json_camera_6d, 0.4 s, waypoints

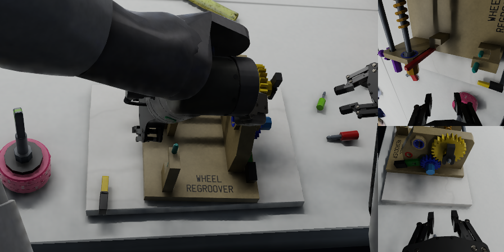R 259 -45 875, -90 26 35, -10 -90 42, 29. L -69 -18 740, -34 9 93, 0 100 -10, 38. Camera 750, 19 -56 -81
{"right": {"position": [0.259, -0.045, 0.875], "rotation": [-0.428, -0.346, -0.835, -0.095, -0.901, 0.422], "gripper": 0.029}, "left": {"position": [-0.069, -0.018, 0.740], "rotation": [0.939, 0.032, 0.343, 0.002, 0.995, -0.099], "gripper": 0.038}}

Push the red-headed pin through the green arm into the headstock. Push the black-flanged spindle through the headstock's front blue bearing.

{"right": {"position": [0.325, -0.006, 0.945], "rotation": [-0.693, -0.304, -0.654, -0.129, -0.840, 0.527], "gripper": 0.030}, "left": {"position": [-0.146, 0.046, 0.721], "rotation": [0.936, -0.346, -0.069, 0.350, 0.935, 0.056], "gripper": 0.039}}
